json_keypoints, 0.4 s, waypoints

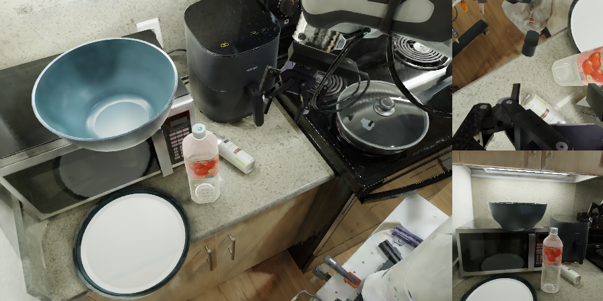R 440 -3 308, -8 48 -88, 72 64 28, 74. Camera 143 440 912, 42 -39 -82, -68 -74 0
{"arm": {"points": [449.4, -60.3, 412.9, 405.9, -33.4, 294.5, 473.5, 26.9, 321.0]}}

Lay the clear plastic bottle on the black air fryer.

{"arm": {"points": [499.2, -26.0, 403.3, 455.3, 52.3, 312.9, 537.9, 68.9, 327.5]}}
